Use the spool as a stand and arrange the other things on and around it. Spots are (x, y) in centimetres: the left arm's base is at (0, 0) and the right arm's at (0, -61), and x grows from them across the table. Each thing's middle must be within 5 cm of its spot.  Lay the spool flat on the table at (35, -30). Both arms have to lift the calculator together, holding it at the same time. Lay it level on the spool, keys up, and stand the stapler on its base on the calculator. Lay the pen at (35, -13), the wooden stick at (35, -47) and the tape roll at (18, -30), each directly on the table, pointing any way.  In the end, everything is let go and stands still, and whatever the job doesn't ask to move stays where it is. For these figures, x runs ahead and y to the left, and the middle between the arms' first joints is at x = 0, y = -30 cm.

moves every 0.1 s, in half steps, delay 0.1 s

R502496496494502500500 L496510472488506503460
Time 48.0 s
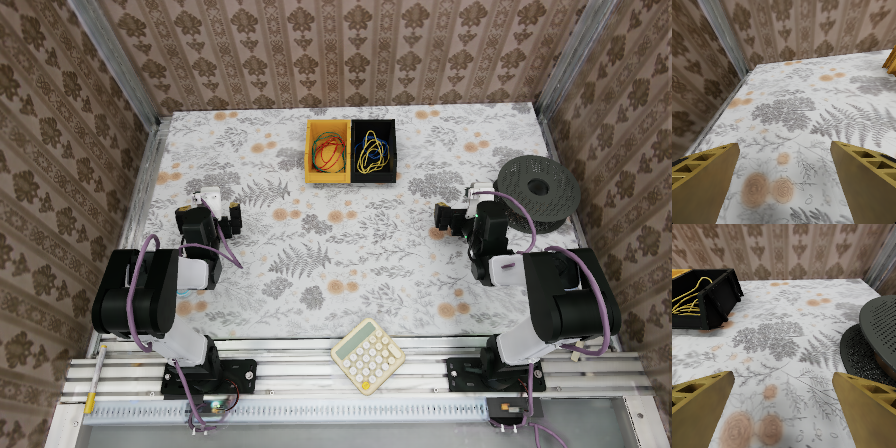C561 R567723386495545589600502504093 L411722387481539590598514515093

R503492490490502503500 L494520444476512504460
R519472485480512505500 L477522387458516505468
R535446486477520510500 L464512350448518505488
R573446481461538515500 L458516316440520504494
R606468471445554518500 L465538294428522501500
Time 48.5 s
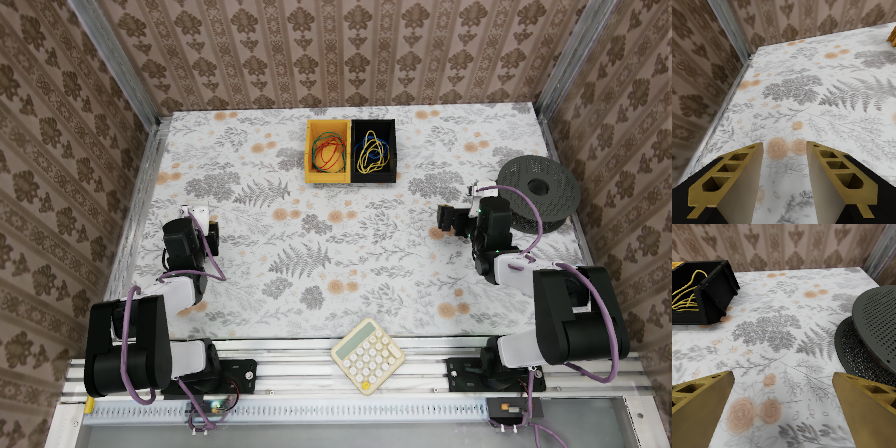C561 R569719384498553585600504500093 L404720371481550584598518511043

R628496458433564520500 L468554282422520495500
R631512447427566523500 L474550283423516489500
R629512448427568523500 L465520300431514492500
R627510450427568523500 L456490318444516500500
R621504456433566522500 L449480325446522505500
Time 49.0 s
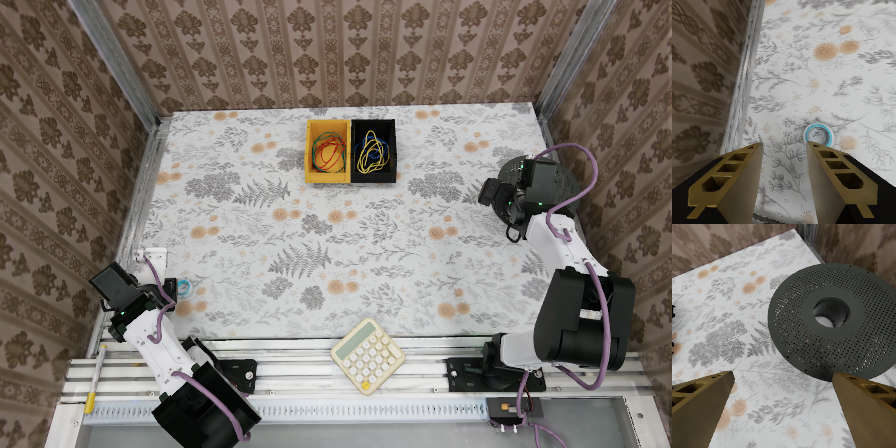C561 R594712383518577561591510460093 L386722331474578557597523513043

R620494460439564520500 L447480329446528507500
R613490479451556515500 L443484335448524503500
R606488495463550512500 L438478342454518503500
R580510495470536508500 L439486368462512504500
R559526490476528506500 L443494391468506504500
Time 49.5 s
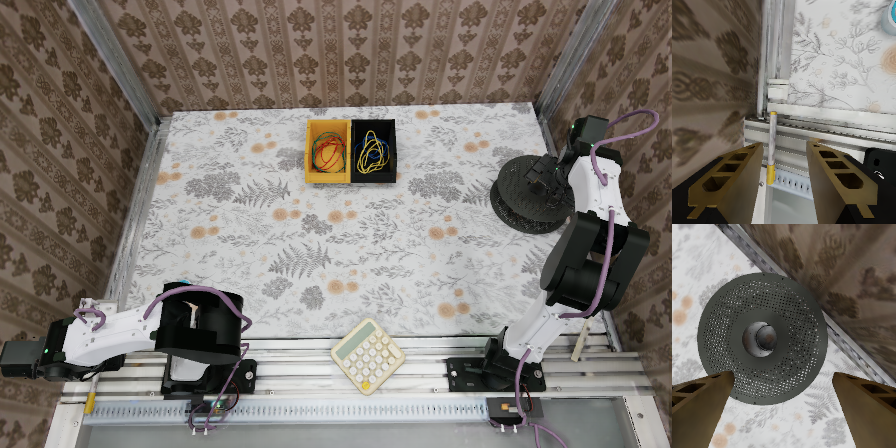C561 R619709386525592531571505429093 L367720295470591528595528511043

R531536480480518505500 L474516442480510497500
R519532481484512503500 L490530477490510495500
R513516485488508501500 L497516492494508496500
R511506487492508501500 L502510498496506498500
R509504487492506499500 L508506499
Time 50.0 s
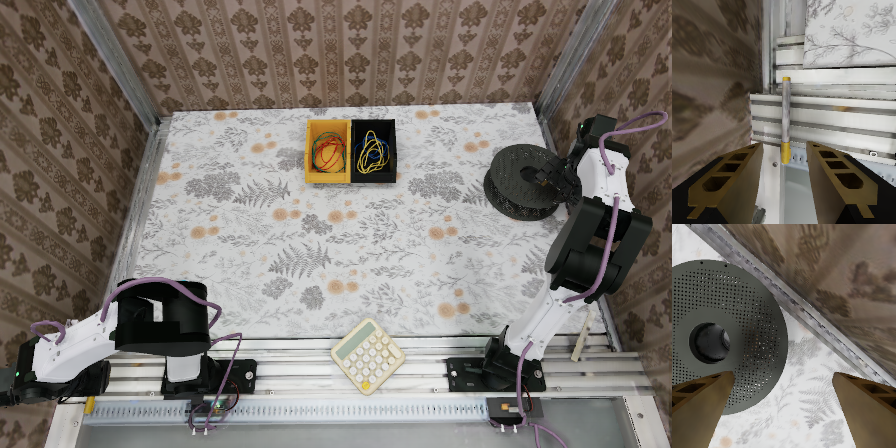C561 R624714386524594523565501424093 L362723286472594520596528506043

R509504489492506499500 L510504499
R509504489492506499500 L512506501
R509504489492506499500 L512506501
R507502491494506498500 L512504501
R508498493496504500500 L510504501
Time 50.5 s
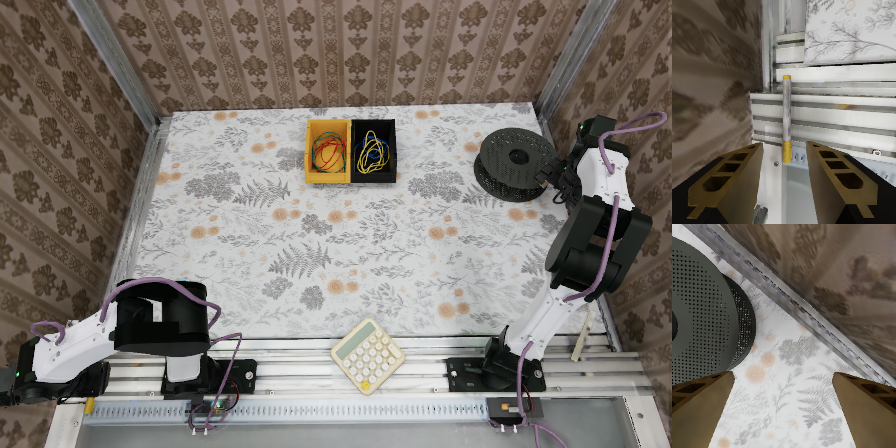C561 R624715385524595520565500424093 L362723286472594520596528504043

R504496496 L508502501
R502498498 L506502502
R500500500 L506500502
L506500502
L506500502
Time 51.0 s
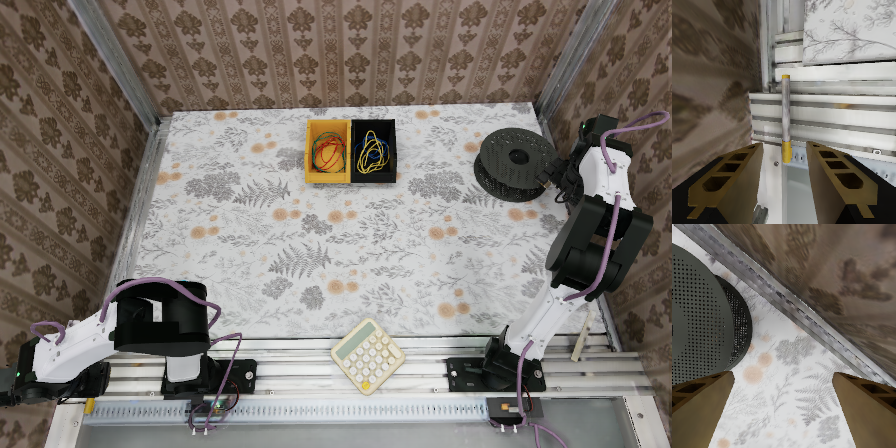C561 R625714384525595519563499423093 L362723286472594520596528503043

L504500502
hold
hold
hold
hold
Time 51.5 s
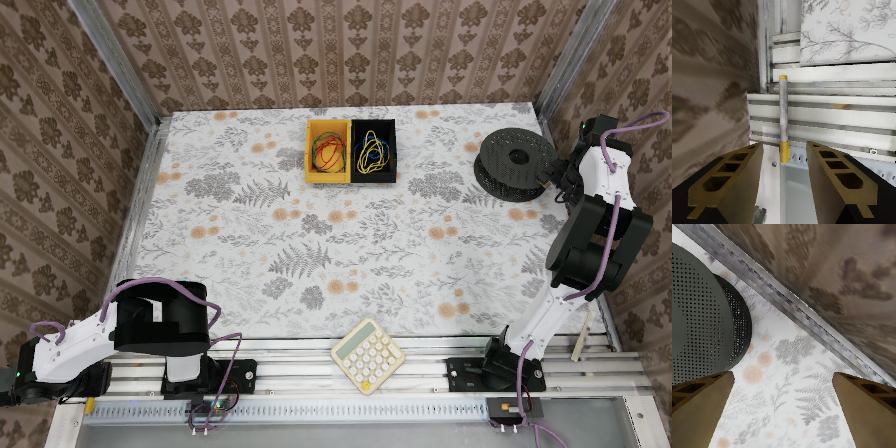C561 R625714384525595518563499423093 L363724286473594520596527504043

hold
R487504513494498504500
R475508524489494509500
R463510554481488515500
R449512573475484520500
R448510590479482517500
R448510588485482517500
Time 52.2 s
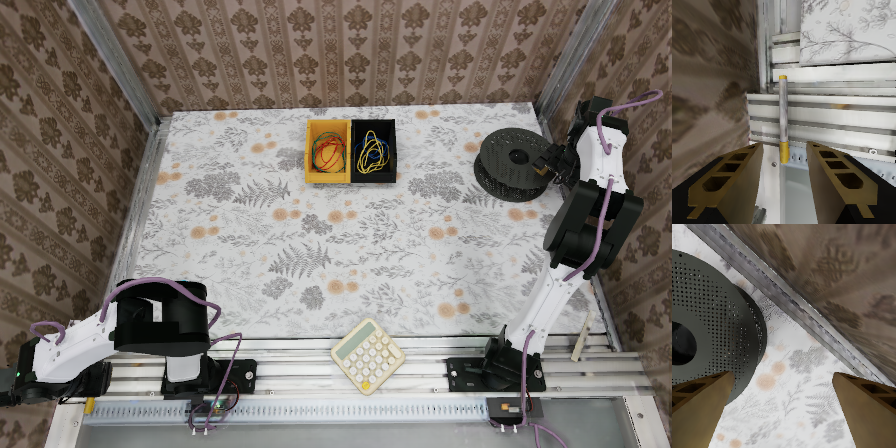C561 R625714397521597514567496426093 L363724286473594520596527504043

R460506565491488513500
R471504552497490510500
R475506520495494508500
R476508502495494508500
R473512490493496509500
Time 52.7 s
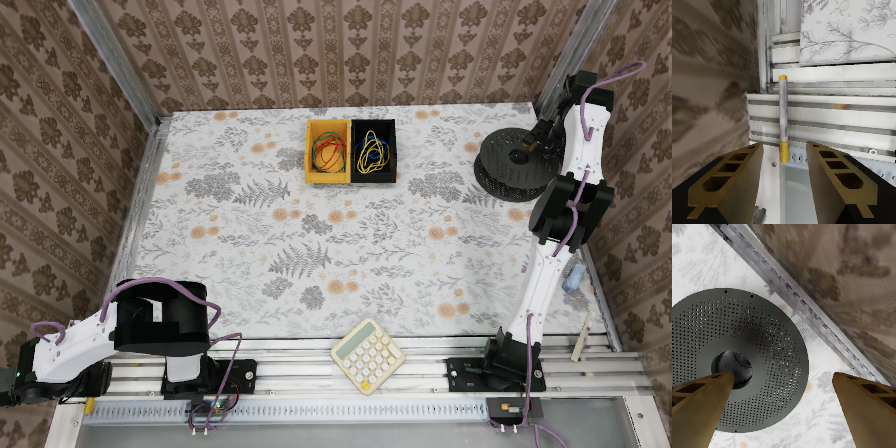C561 R623714413519597516571498429093 L363724286473594520596527504043

R476510494495496508500
R476510496495496508500
R476510498497496508500
R480508501498496506500
R486508501
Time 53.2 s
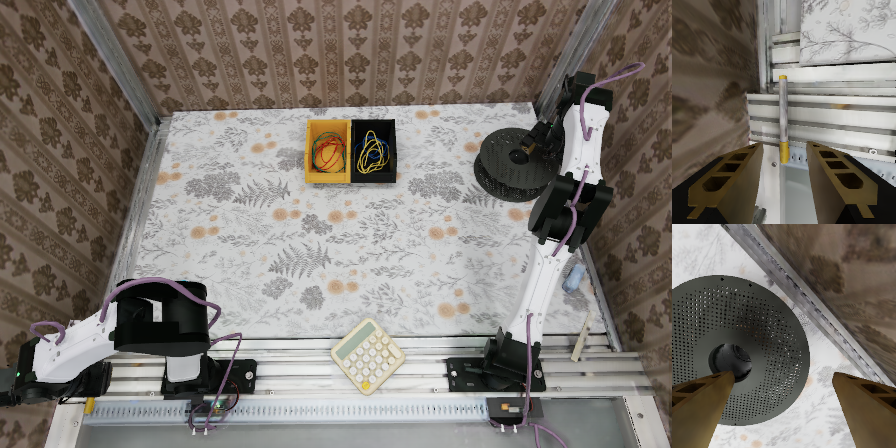C561 R621714412516598514571498430093 L363724286473594520596527504043

R494508500
R500506498
R502504498
R502504498
R502504498
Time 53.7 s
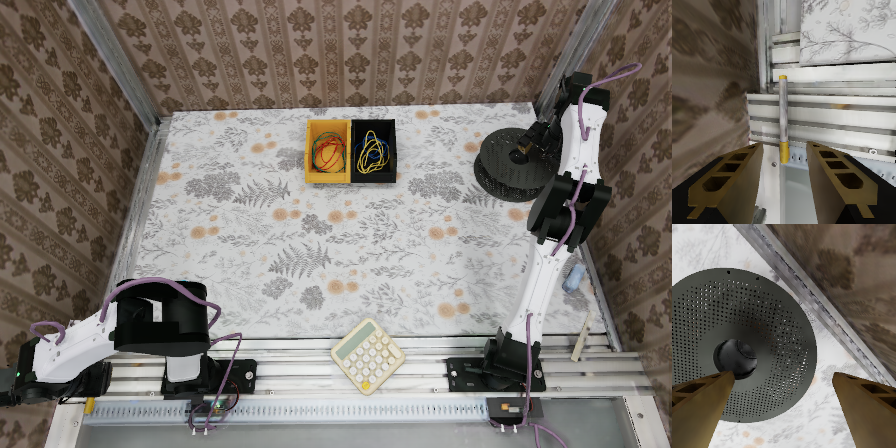C561 R619715412514598514572499431093 L363724286473594520596527504043

R504496502
R504494502
R504494502
R504494502
R502494502
R502494502
R507514514506498498500 L482520499500498504500
R512536523510498495500 L464542500499496508500
R511554521508498495500 L460560505499498508500
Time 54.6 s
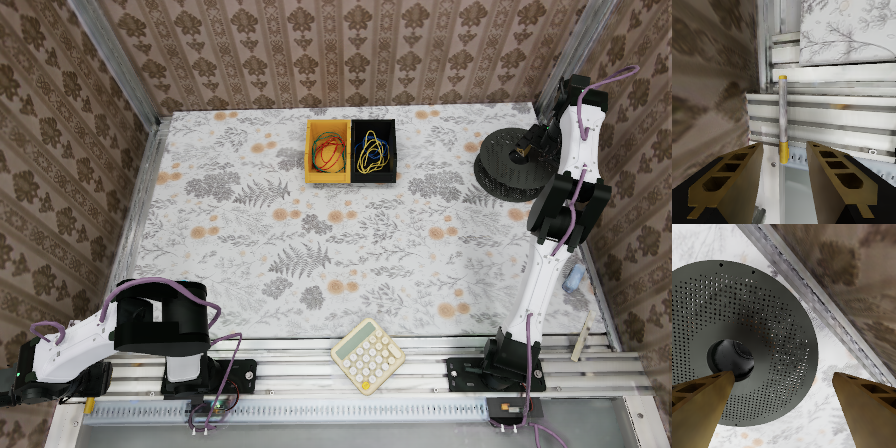C561 R619718411514598512572499431093 L363724286473594520596527504043

R511552521508498495500 L456566509499500508500
R511524519510498495500 L471554510500502504500
R509516509506498498500 L487544509500502500500
R504506504 L492528507
L494518504
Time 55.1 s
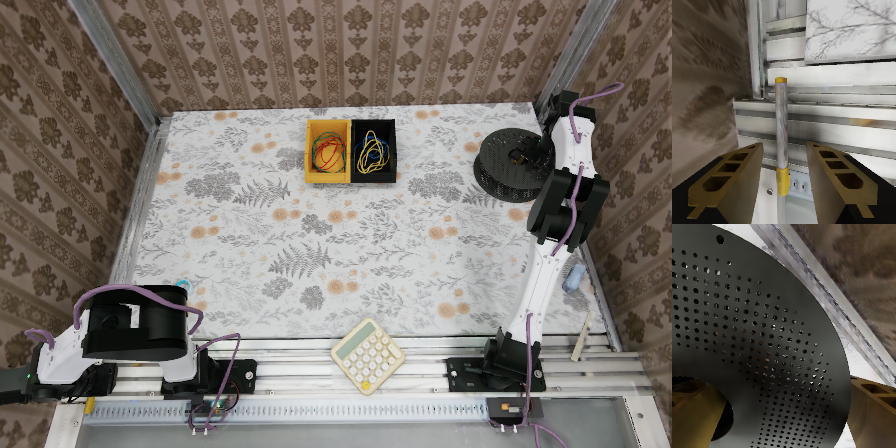C561 R619729413514598512572499431093 L360735288474594520597526503043

R500494498 L492512503
R500494498 L494510502
R500494496 L496512502
R500492496 L496512502
R500492496 L498510502
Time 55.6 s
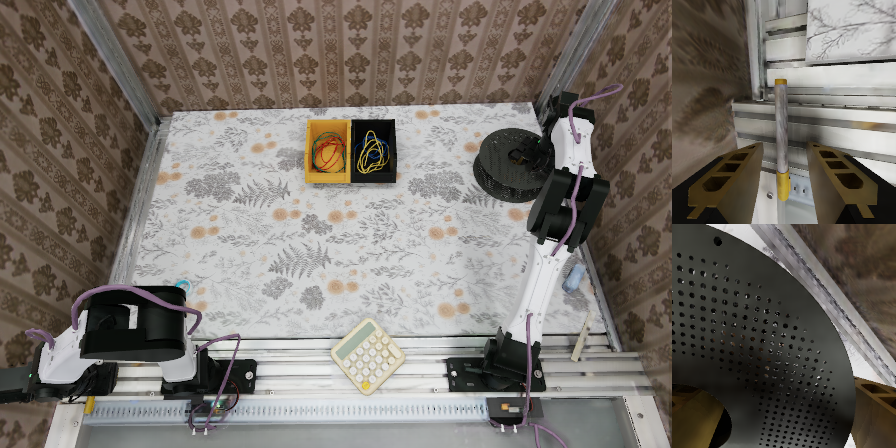C561 R620730413514598513573499431093 L360735288474594520596526503043

R500490498 L498506500
R500490498
R500490498
R500490498
R500492500
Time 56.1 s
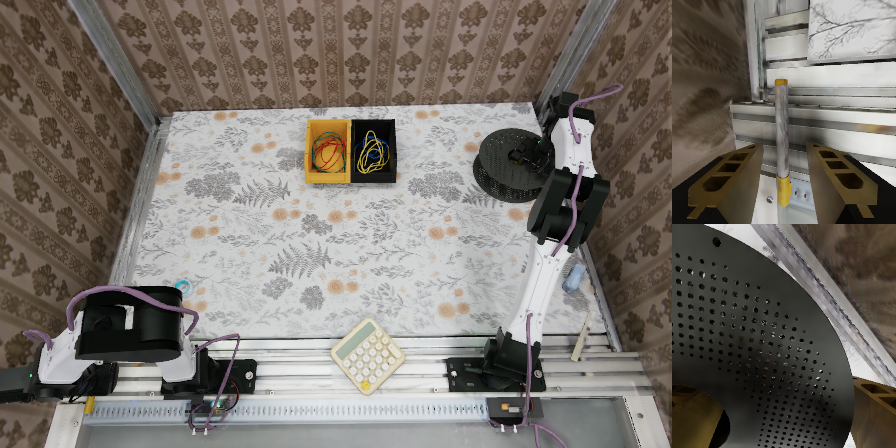C561 R620730413514598513573499432093 L359736288473594520596526503043

R500492500
R500494500
R500496500
R500496500
hold
hold
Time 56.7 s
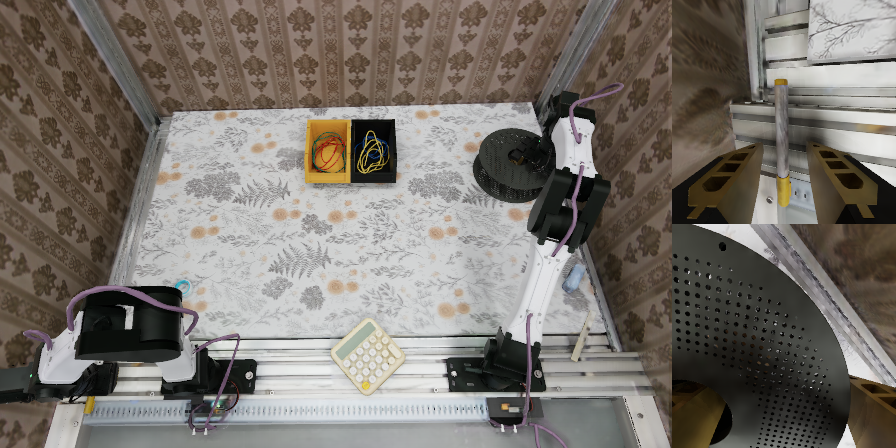C561 R620729413514598513573499432093 L359736288474594520596526503043

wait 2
R500498502500502500461 L500500500500500500460
R500498502500502500461 L502500500500500500460
R502498502500500498478 L502500500500500500481
R502498502500500498478 L500500500500500500490
R502498502500500498478 L500498500500500500490
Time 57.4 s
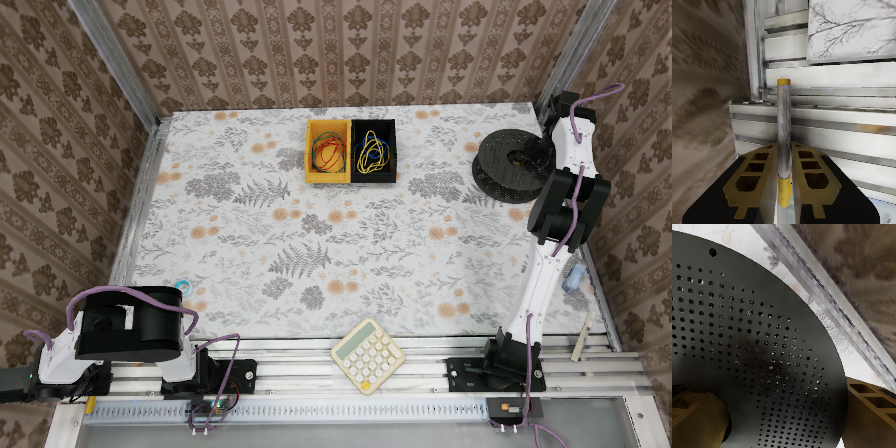C561 R619729413514598513573499432078 L360737288474594520596526503011

L500500500500500500490
hold
R502500502
R504500504
R504500506
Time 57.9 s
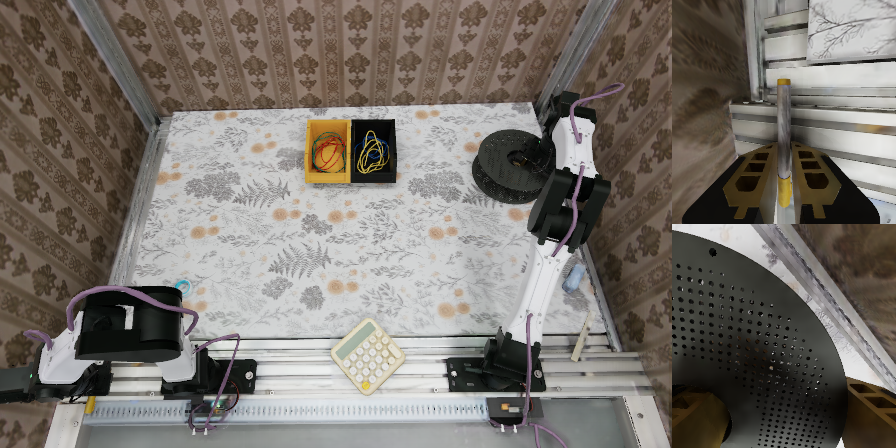C561 R619729412514598512573498432078 L360737288474594520596526503011

R504500506
R502500506
R500502506
R500504504
R500504504
R500504502
R500504502
R500504502
R500504500
R501476508504498500490 L510492501502500496490
R501450516508494497490 L520486505501500490490
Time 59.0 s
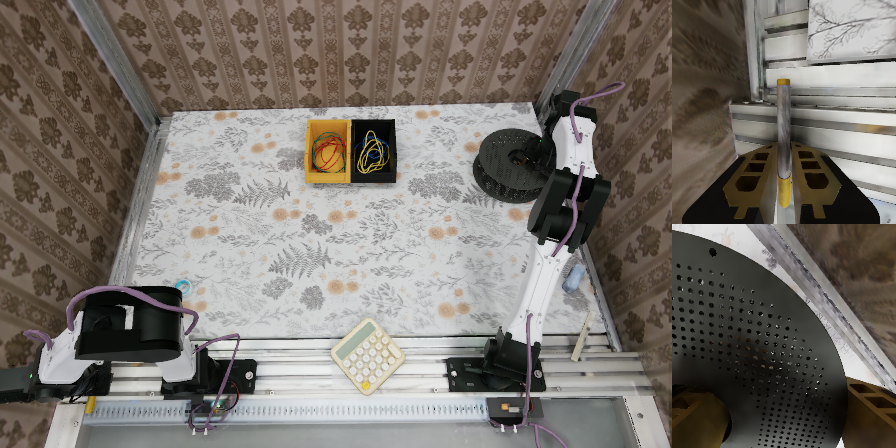C561 R620728413514598513573498432078 L360737288474594520596526503011

R471432492510484497490 L503450510504506502490
R441432462506476498490 L485414513505512512490
R406454412498468502490 L521404541506526536490
R379450402500460502490 L561412572510540555490
R372452404508458501490 L621458598508554566490
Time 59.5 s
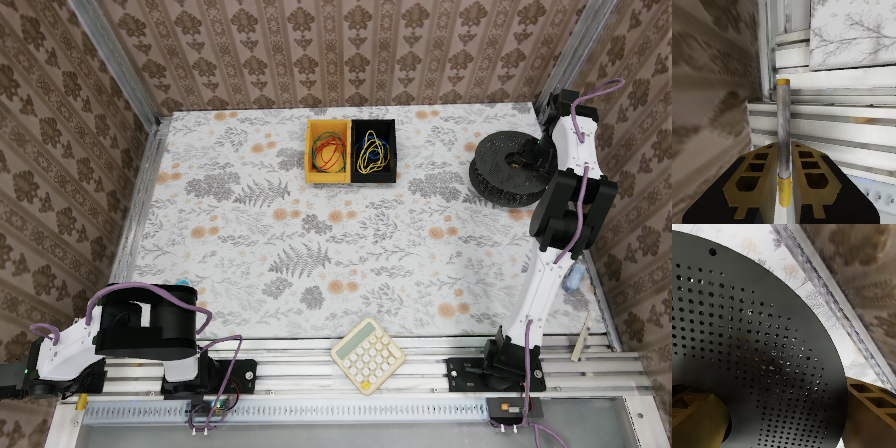C561 R613721404514598512579496438078 L360728290466592521594535499011

R374462410510458501490 L649502611506564566490
R374476418510460501490 L629496628510580565490
R373486422508462503490 L603470642514594563490
R363492435508462503490 L608458657516608535490
R358496441506462506490 L622466656513610511490
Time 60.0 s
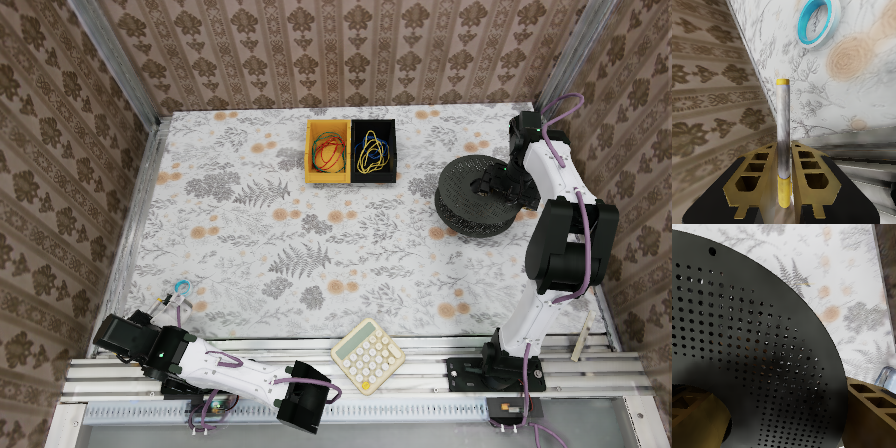C561 R587715384511598514592495460078 L386722317448566554552575459011

R353498455506462506490 L635484642497604492490
R351502464504464506490 L633486638489596487490
R350508476504466506490 L629480638485584489490
R351510484502468506490 L624460652491578491490
R353514492500470504490 L621446668506566494490
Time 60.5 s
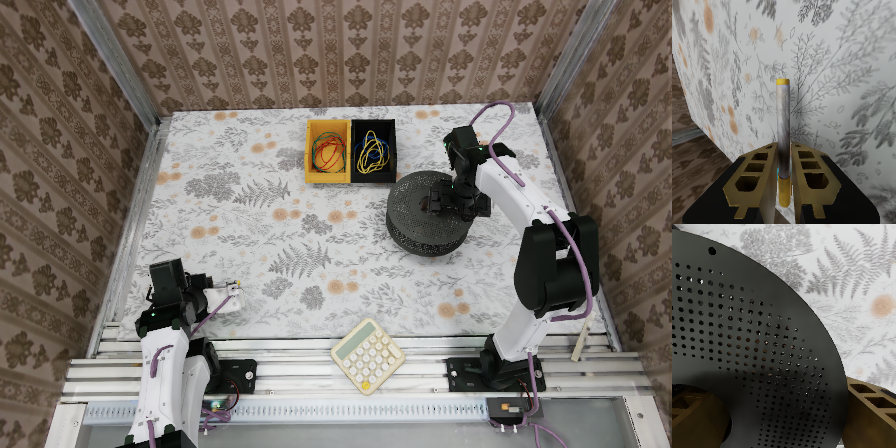C561 R556715377505598518599497490078 L420730339509583555510554416011

R356518501500472502490 L626448676512558493490
R353520514500472502490 L636450674520552493490
R353518516500472502490 L641448671523548490490
R357518523504476504490 L618468645525536488490
R363520527506478506490 L596488620523528488490
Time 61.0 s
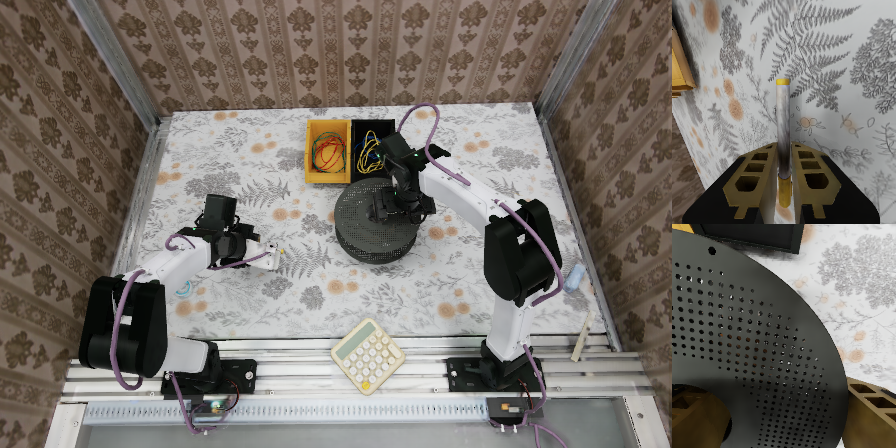C561 R525717378499598520599498515078 L444730366529587540480546414011

R417540513502488504490 L557512570517518491490
R462556504500496500490 L535522544514512493490
R496558496496502498490 L522516527512508493490
R507558491496504496490 L519518517508508495490
R509552489494502496490 L517514509506508496490
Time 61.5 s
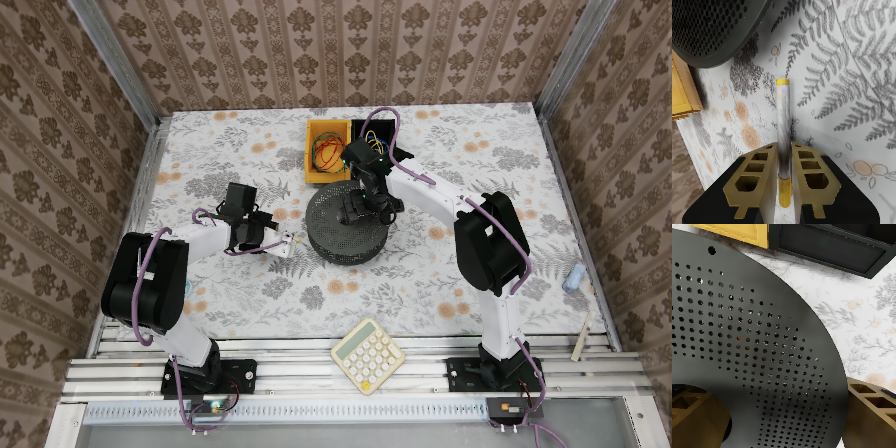C561 R511722380495598521597500524078 L451736375533585540475549417011

R509542491496502496490 L512508507506506496490
R506532494 L510508501502506498490
R506528496 L510508499502506500490
R506528494 L508508497
R508530493 L508508497
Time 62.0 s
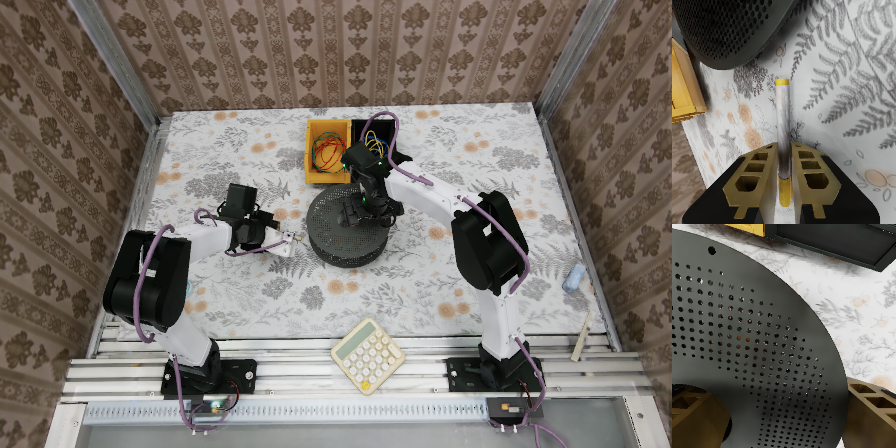C561 R511724379496598521597499524078 L452736376535584542475551418011

R506524494 L508508497
R504516496 L506508496
R500508500 L502508494
L499508492
L497508492
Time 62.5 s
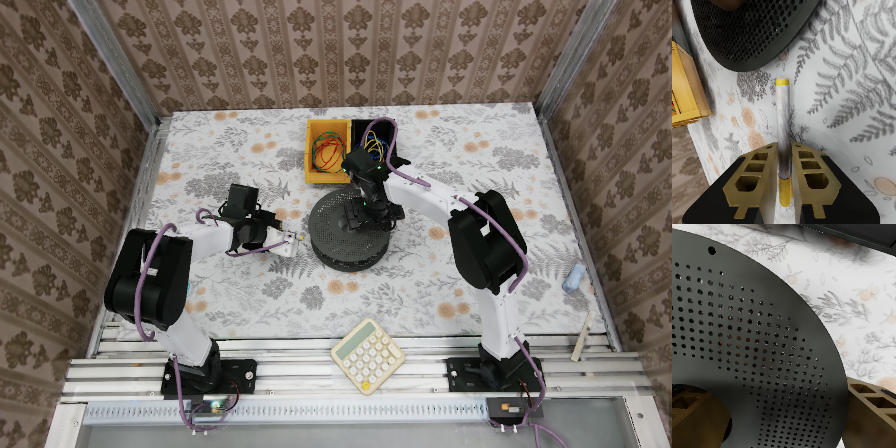C561 R512728378497598519597498524078 L453736377536583543473553420011

L497508492
L497508492
L497508492
L497508492
L497506492
L498506494
L498504494
L498504494
L498502494
R502500498 L498498494
R502500498498500500516 L498498494496500500514
R502500498498500500516 L498498494496500500514
R502500498498500500513 L498498496496500500512
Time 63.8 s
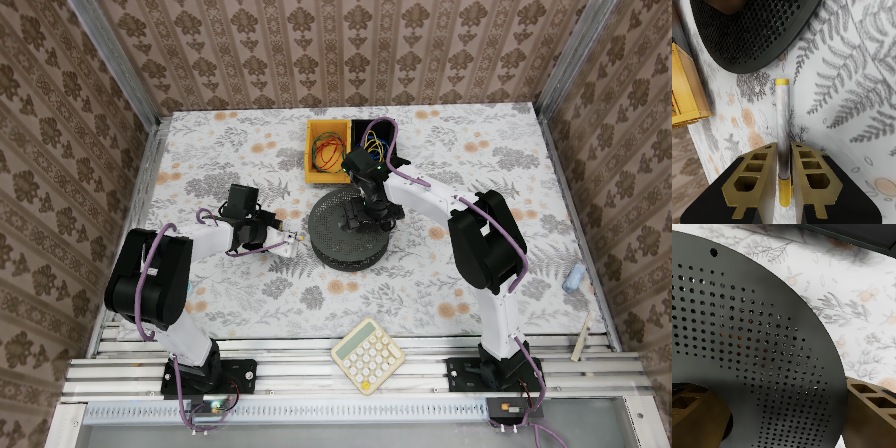C561 R512728379497598520597499523086 L453736377537582543473554420018

L497502490494498500500
L497502490494498500500
L497502490494498500500
R500488498502500502500 L488494475488496501500
R500476498504500504500 L481486459482496501500
R500454498509500507500 L470456446484484499540
R500432498513498511500 L462426440488470497540
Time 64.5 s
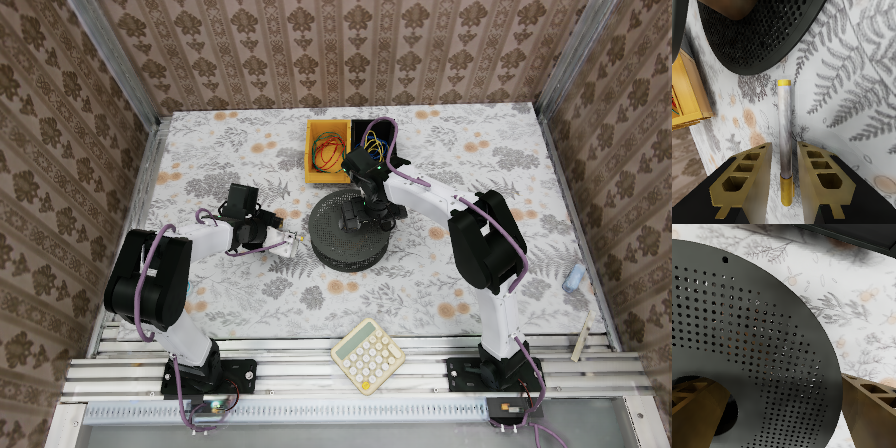C561 R512728379497598520597499523092 L453735376537583542472553420033

R491404491517480517500 L488432403487452487540
R483382481520464523500 L518440383489436481530
R491404430509428521500 L548436381500430474520
R506438383499398518500 L559430392508424471506
R520470342495370514500 L562426404514418463500
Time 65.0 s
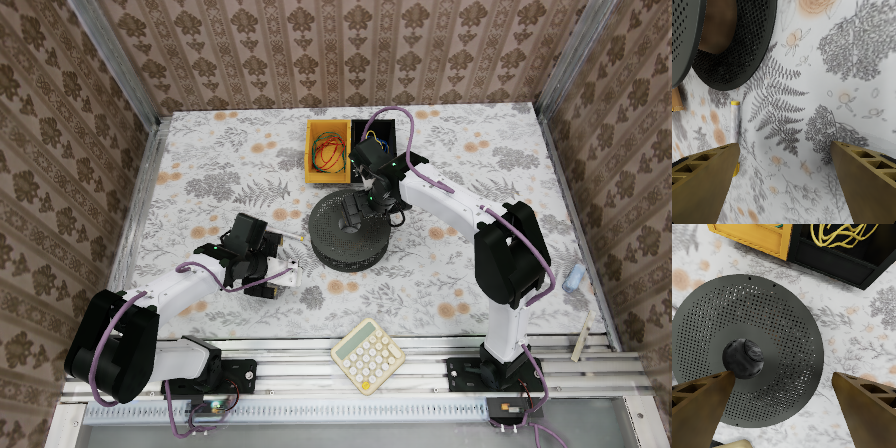C561 R511714374484596525592505540092 L456731348531588536490540409093

R519482330497354518500 L566424410515416457500
R519484322504344528500 L574426405511416449500
R518482318508340538500 L582424402508414441500
R520482314517342549500 L586424398504414438500
R520482314522344559500 L601414391500412432500
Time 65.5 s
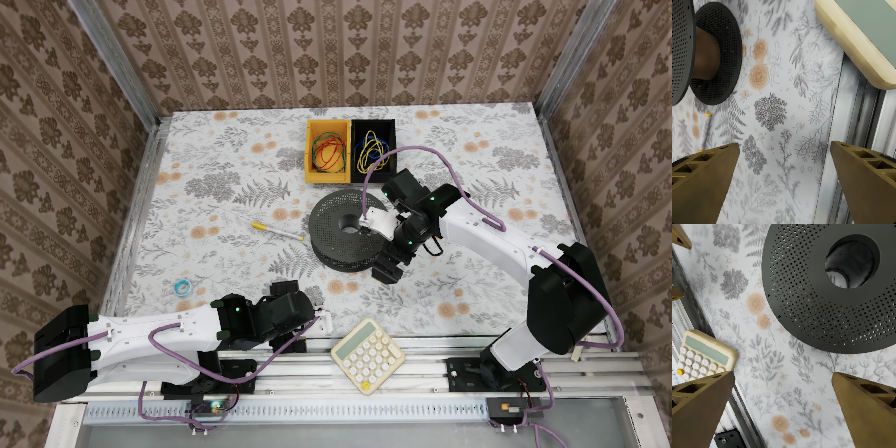C561 R518713343463593499531513594092 L471728318529585544516541410093

R518484320532352566500 L628404377495416422500
R517484331539360572500 L645404362489420417500
R497490366542390567500 L656418372485436419500
R477494397540418564500 L659434391483450425500
R460524412523438547500 L622470458488458443500
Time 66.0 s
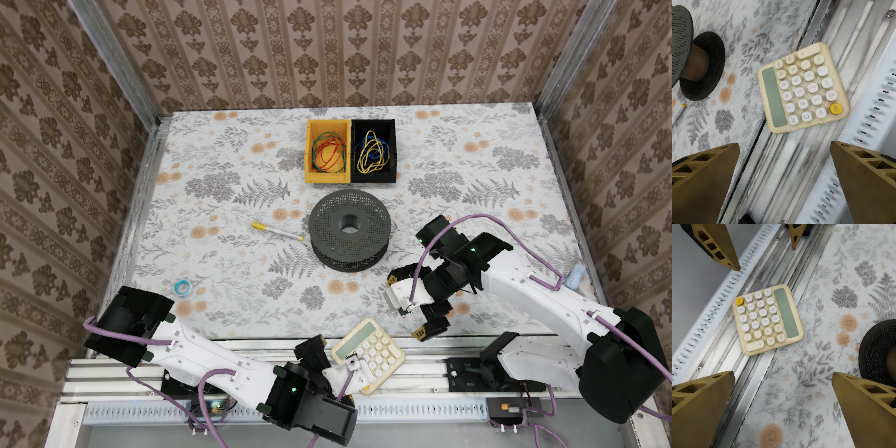C561 R525715314445581478454492588092 L492723289534580550547532418093

R449548419510452531500 L593500506495466456500
R462554440501468518500 L561506520498476466500
R480548463495484510500 L547502521500482470500
R485520487497496510500 L541484513500486470500
R486502493497498512500 L541472509500488470500
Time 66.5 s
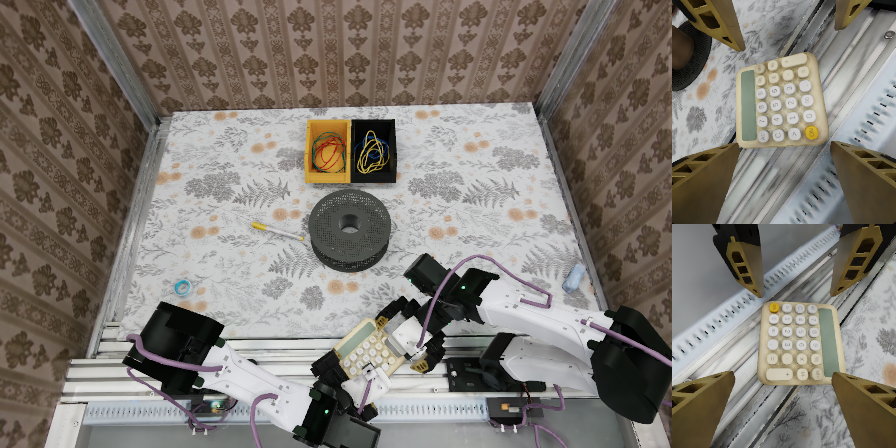C561 R522726301445577468434484574092 L498731287531579554558529424093

R486490495497496512500 L545462509500490470500
R490490493497496510500 L543460509500490470500
R493492488495496508500 L541460509500490472500
R493490486495496510500 L539460510500490472500
R493492488497496508500 L535462508500492474500
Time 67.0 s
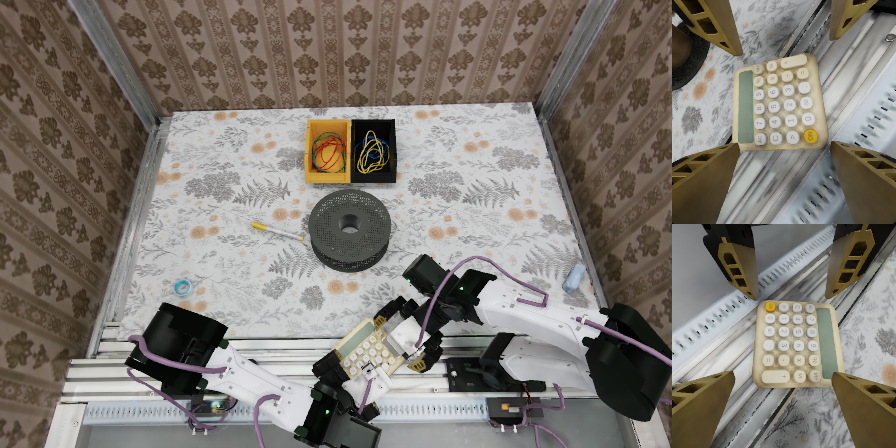C561 R521727301443576468435482574092 L499731287533577554560527425093

R495494492496498506500 L528466504499494480500
R498494496 L522472499497496484500
R500496498 L516476497497498488500
L514478495497500492500
L508486495
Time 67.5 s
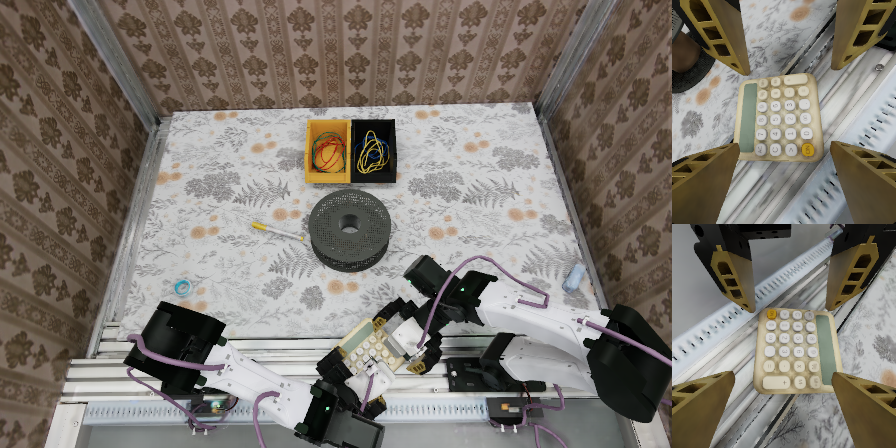C561 R520726300441573466435481573092 L503728289537574556565522427093

L504494496
hold
L496504498
L496502500
L496504500
L496504498
L496504500
L498502500
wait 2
R491508509504500502500 L508510497498502496500
R481516515506502506500 L518518495495502492500
R481522517506502506500 L514528497498502494500
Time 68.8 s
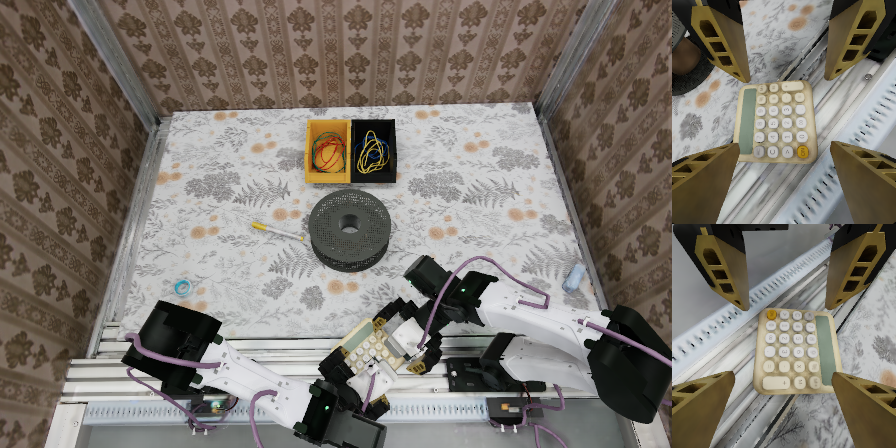C561 R520726300440573466435480573092 L504727288539573555566520427093

R483526515506502504500 L506538502
R485524513506500504500 L496548506
R489524511 L489554509503500508500
R496526504502500498500 L483556509503500512500
R504528498498500494500 L477556512505500516500
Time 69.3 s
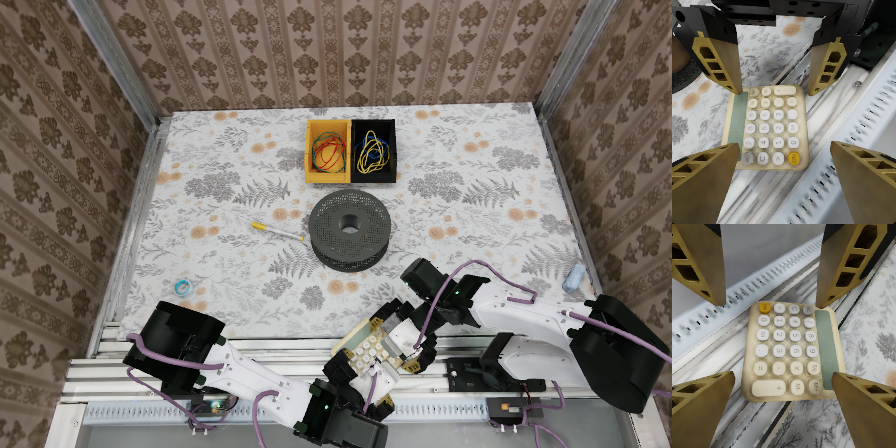C561 R518731301439572467436479573092 L507729287543572554566515427093

R504520500498500494500 L479548511503500514500
R502512500 L483542509503500512500
R498506502 L484538507503500510500
R498504504 L484536507503500510500
R498504504 L484536507503500512500
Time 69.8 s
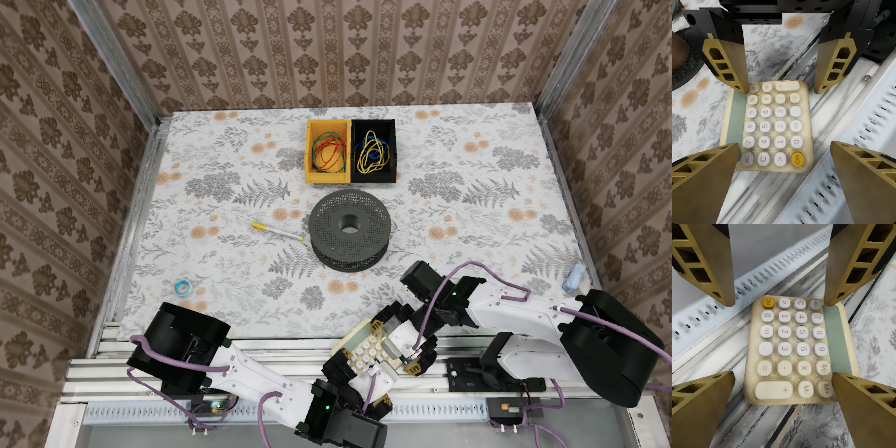C561 R519733301440573466435481574092 L506731288542573554566517427093

R498504502 L484536507503500512500
R498504502 L486530505503500510500
R498504504 L490518503
R500502502 L498506500
hold
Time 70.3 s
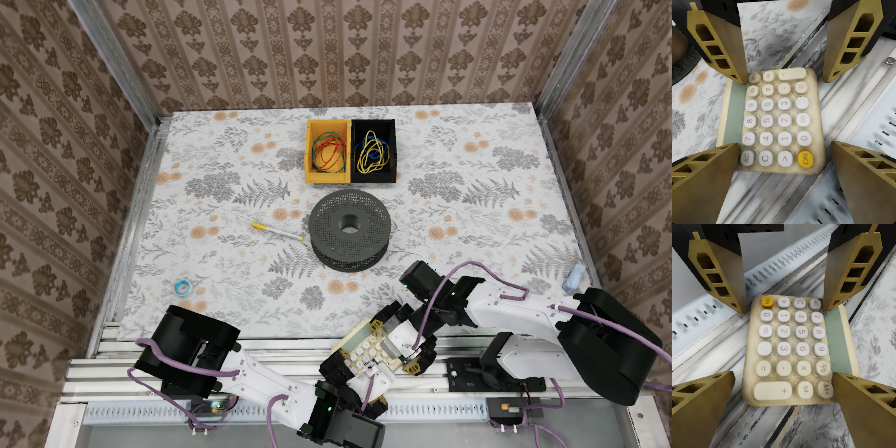C561 R519734301441573466435482574092 L504735289538574556566521427093

hold
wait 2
R496498504 L498500502
R495498508 L496500504
R493500510 L494502506
R491500511 L493502509
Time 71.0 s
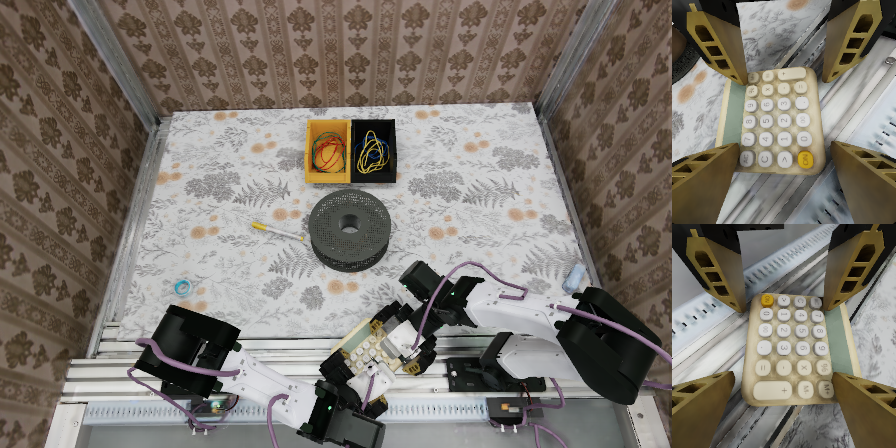C561 R519734301441573466435481574092 L504735289538574556565521427093

R491502511 L494502504
R491502511 L494506504
R493504510 L492508503
R495506508 L492512503
R498506506 L490512503
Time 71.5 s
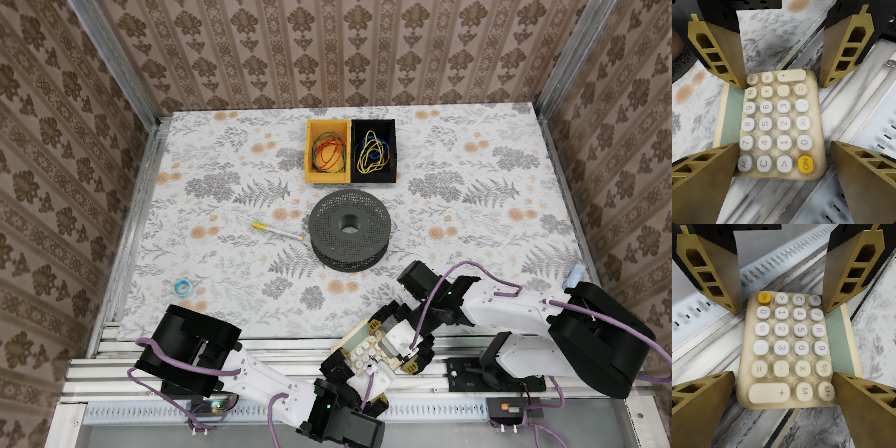C561 R518735302441573466435481574092 L504736290540573556566519427093

R500506504 L490512503
R502506504 L488512501
R502506504 L488510501
R502506504 L488512501
R502506504 L488512501
R502506504 L488510501
R504506504 L488510501498502506500
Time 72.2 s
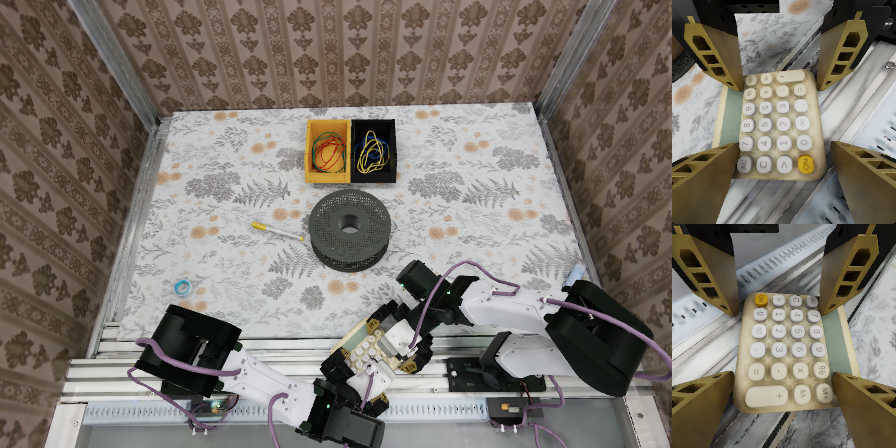C561 R517735302440572466435480573092 L504736290540573556566519428093

R504506502 L490510501498502506500
R504506502 L490510501498502506500
R504506502 L490510499498502506500
R504506504 L490510499498502506500
R504506504 L490510501498502506500
R504506504 L490510501498502506500
R504506502 L490510499498502506500
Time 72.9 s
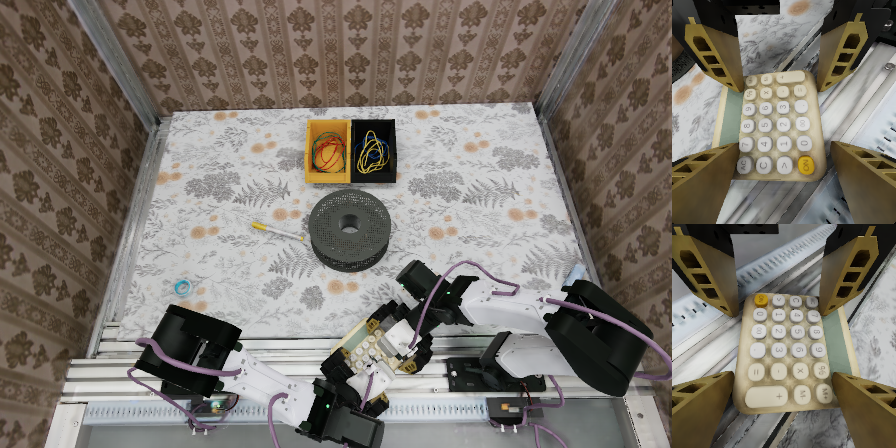C561 R517735302440572466435481573092 L505736290541572556566518428093

R504506502 L490510499498502506500
R504506504502500496477 L490510499498502506477
R504506504502502496477 L490510499498502506477
R504504504502502496482 L490506497497502508483
R504504504502502496482 L492506495496502506483
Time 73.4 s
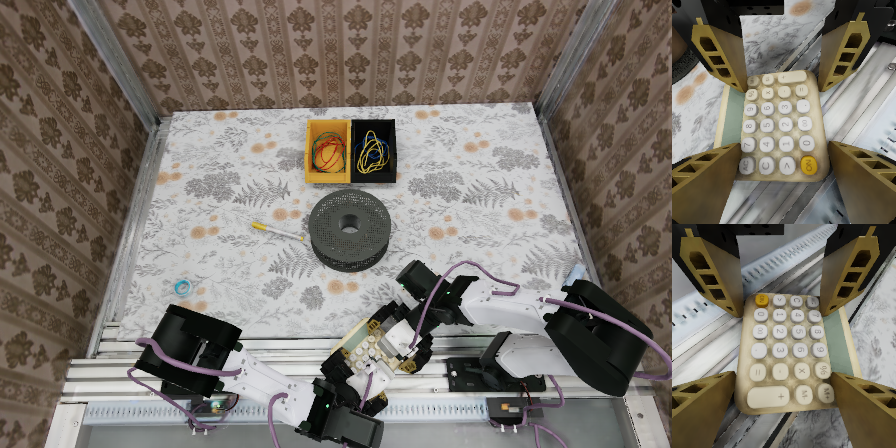C561 R517735302440572466435481573089 L504736290541572557567519428088

R504504504502502496482 L492506495496502506483
R504504504 L492506497496502506490
R502504504 L492506497496502506490
R502502504 L492506495496502506490
R500502504 L492506495496502506490
R500502504 L492504497498502506490
R500502504 L492504497498502506490
R500502504 L492504497498502506490
R500502504 L492504499498502506490
R500502504 L492504499
R500502504 L494504496
R500502504 L494504498
R500502504 L494504498
R500502504 L494504498
R500502504 L494504498
R508494499498502494490 L484494501501502510490
R514484493495502490490 L476484504501502514490
R519454487491502489490 L472454506503502518490
R527428480489500487490 L466424506505502520490
R525402476489498491490 L472398504507506516490
R523394478490496493490 L476392502507508514490
R514394493494496498490 L490392505505516510490
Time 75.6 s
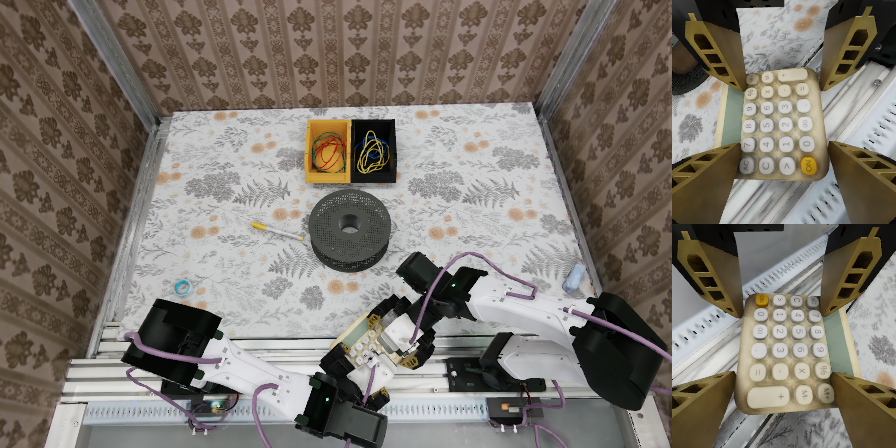C561 R517725302442574466434481573089 L504725291538574556567519429088

R506394506498494502490 L504392506505524508490
R499412540500498506490 L504408536504528504490
R493426571503502508490 L506420558504532502490
R488452591501504510490 L499444578504536502490
R486470599501504508490 L499462584506538500490
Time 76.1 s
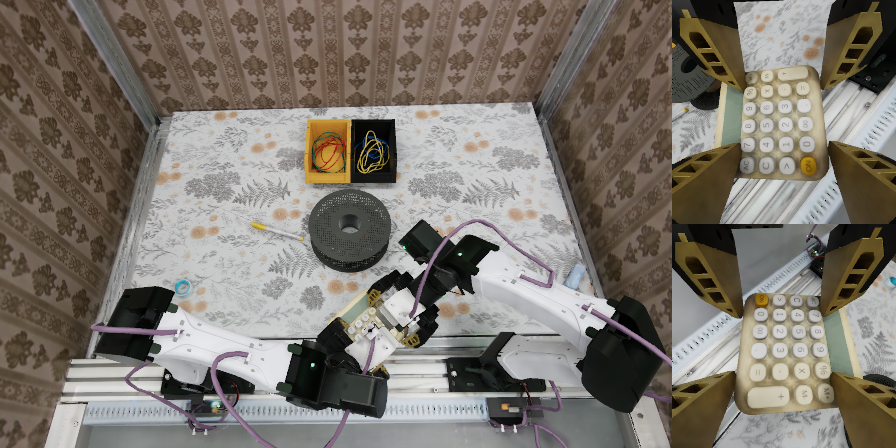C561 R516710312442575469436482575089 L503710301539575553565518426088

R488480599499506508490 L502474586506538496490
R491482601501506508490 L504476588508538495490
R491480601503508508490 L502474590510538495490
R491478603503508508490 L502472592512536495490
R491478605502506506490 L498472594512534495490
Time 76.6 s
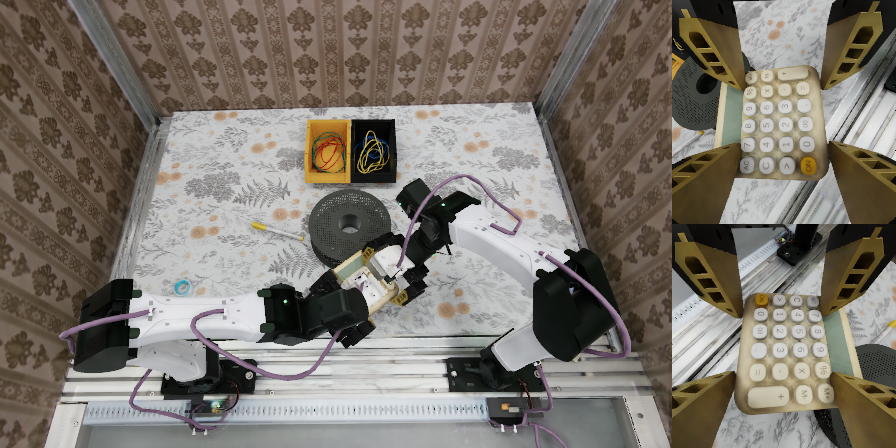C561 R513709333440574472443485581089 L499710323543577547558516420088

R491480607502506506490 L496474596514532495490
R491480607503506508490 L496476598514532495490
R497482606505508508490 L499478600514532497490
R501484608504508506490 L501480602514530497490
R501482612504508506490 L501476606514528499490
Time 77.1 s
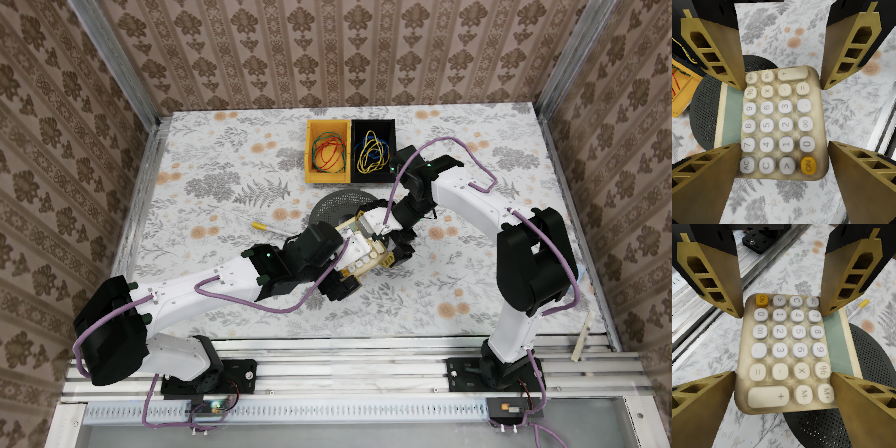C561 R509710354438574475449487585089 L494710345549576542552513416088

R496478623511508509490 L499470614518522499490
R494478629517508511490 L502464622522516497490
R499494604517506511490 L504482598520512497490
R501510580517504511490 L507498574520510497490
R507522550513502509490 L509512542516506497490
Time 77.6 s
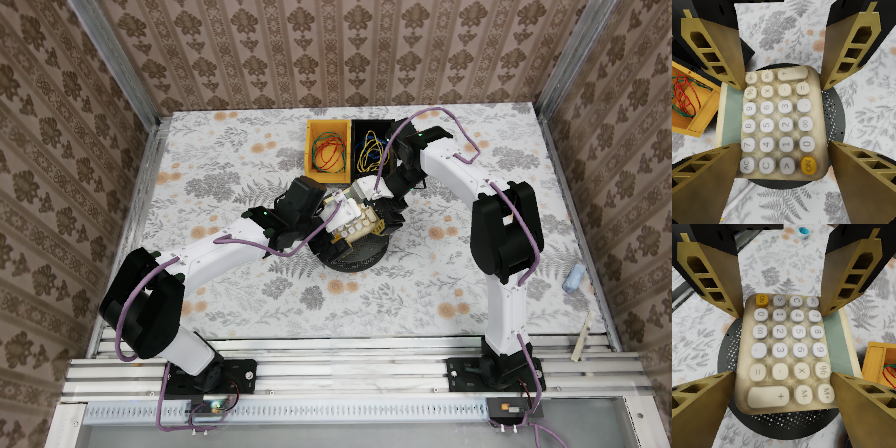C561 R506711373437575479454486588089 L491712366551576540547514413088

R508526536513500509490 L508518526514504499490
R508522524513500509490 L505516514514504499490
R509522515511500509490 L505516508514502499490
R511518509511498509490 L504514502512502501490
R512514503509498507490 L502514496510502503490
